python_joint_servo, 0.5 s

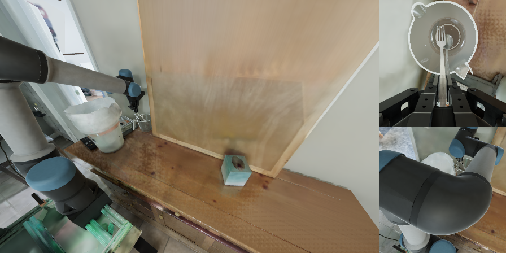R joints -179 -80 106 -122 -84 72, 551 173 194, 11 11 -99, -93 -33 -14, 9. Camera 2 -562 639, 74 34 -58, 45 -89 5
arm.servo_j([-3.119, -1.397, 1.845, -2.135, -1.463, 1.254])
arm.gripper.move(0.009)

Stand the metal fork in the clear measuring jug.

arm.servo_j([-3.137, -1.363, 1.889, -2.210, -1.460, 1.237])
arm.gripper.move(0.000)
